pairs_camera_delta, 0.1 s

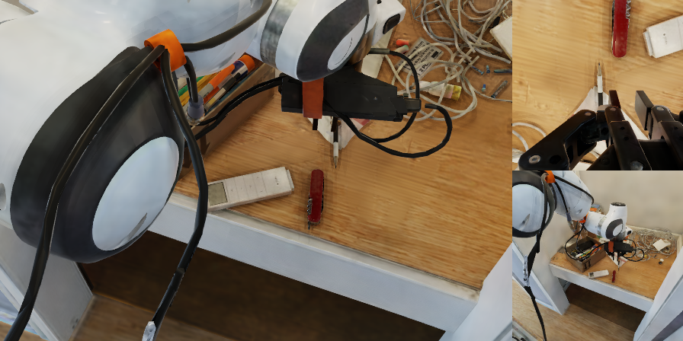R 96 -70 997, 1 52 86, -100 -8 6, 22. Camera 930, 0 -51 -86

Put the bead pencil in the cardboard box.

position x=+26 y=+15 z=+46 rotation rx=+0.3 ry=-2.8 rz=-3.7 grip=-1
